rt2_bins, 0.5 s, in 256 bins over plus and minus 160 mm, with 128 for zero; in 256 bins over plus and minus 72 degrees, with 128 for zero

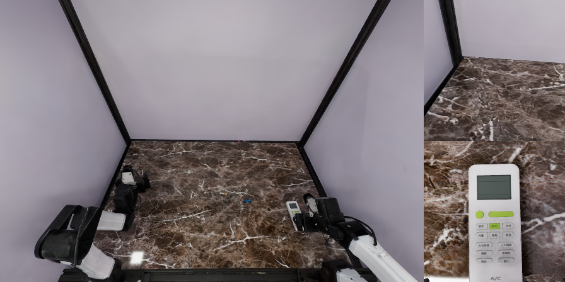R 212 -375 72, 48 2 -88, 4 -100 0, 89. L 402 406 121, 97 15 -17, 16 -99 3, 95. Camera -88 60 874, 69 -2 -72, -1 -100 3

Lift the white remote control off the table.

0 147 129 105 127 129 129 17 128 128 128 128 128 128 0
